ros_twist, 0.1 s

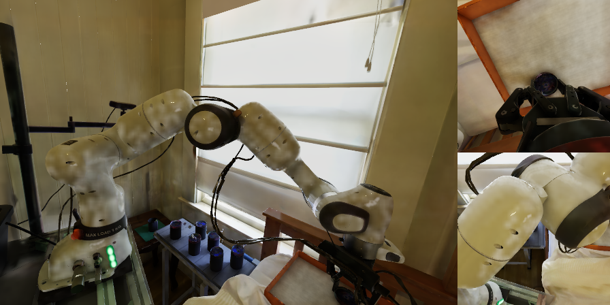R 555 -484 46, 0 0 -100, 9 100 0, 61. Camera -13 -613 556, 59 78 -22, 81 -58 7

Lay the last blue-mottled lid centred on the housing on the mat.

twist: {linear: {x: -0.005, y: 0.000, z: 0.096}, angular: {x: 0.00, y: 0.00, z: 0.00}}
gripper: {position: 0.020}
